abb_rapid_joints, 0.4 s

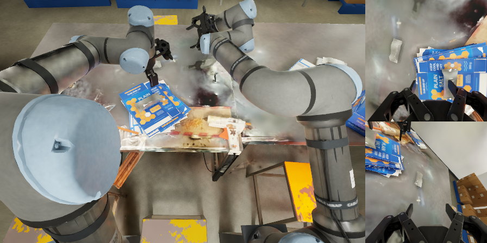R joints -78 -147 -49 -38 132 -93, 899 -62 181, 28 74 -61, 77 21 61, 88. L joints -96 -115 -88 -59 96 53, 661 131 143, 14 9 -99, -85 -50 -17, 87. Camera 77 -4 744, 51 -2 -86, -2 -100 1
T_ROB_R: MoveAbsJ [-77.8,-147.0,-49.1,-38.4,131.5,-93.4], vmax, fine, tool0;
T_ROB_R: g_MoveTo 87.6;
T_ROB_L: MoveAbsJ [-96.3,-114.9,-88.2,-58.9,96.3,53.4], vmax, fine, tool0;
T_ROB_L: g_MoveTo 87.3;

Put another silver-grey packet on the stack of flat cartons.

T_ROB_L: MoveAbsJ [-93.4,-137.7,-55.1,-70.2,93.4,68.0], vmax, fine, tool0;
